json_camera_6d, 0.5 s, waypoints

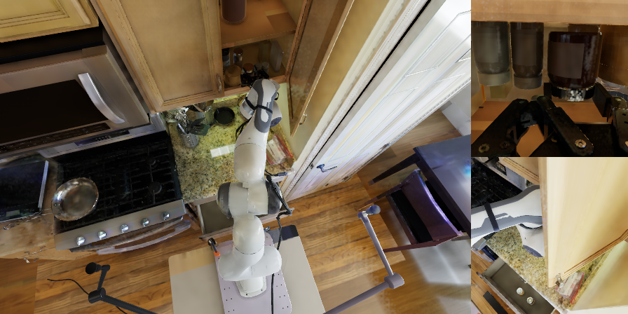R 68 -434 1111, -29 -84 46, -96 26 -12, 54. Camera 1400, 0 -44 -90
{"arm": {"position": [0.068, -0.434, 1.111], "rotation": [0.015, 0.472, 0.882, -0.957, 0.262, -0.124], "gripper": 0.054}}

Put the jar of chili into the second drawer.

{"arm": {"position": [0.091, -0.349, 1.056], "rotation": [0.025, 0.524, 0.852, -0.968, 0.225, -0.110], "gripper": 0.015}}
